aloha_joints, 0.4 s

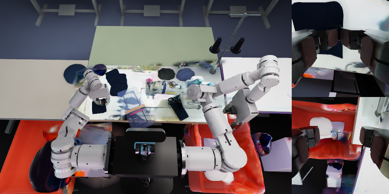R joints -3 106 -61 107 -116 -147 -17, 258 -518 331, -3 -1 -100, 100 2 -3, 101. L joints -131 -75 128 -106 -44 125 -64, 498 368 33, 0 0 -100, 16 -99 0, 16. Camera -129 -10 1393, 46 2 -89, 2 -100 -1
[-2.280, -1.309, 2.237, -1.848, -0.761, 2.183, -1.111, 0.16, -0.052, 1.855, -1.072, 1.861, -2.017, -2.562, -0.303, 1.00]

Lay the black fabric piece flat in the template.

[-2.304, -1.359, 2.268, -1.831, -0.755, 2.192, -1.144, 0.16, -0.052, 1.855, -1.072, 1.861, -2.017, -2.562, -0.303, 1.00]
